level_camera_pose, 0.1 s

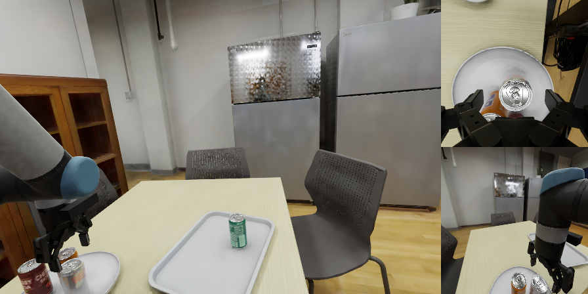R -428 368 484, 0 100 0, -14 0 -99, 85. Camera 507, -2 23 97, 99 10 0
R393592371500600500486500401085

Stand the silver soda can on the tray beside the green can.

R391593370500600500485500401085
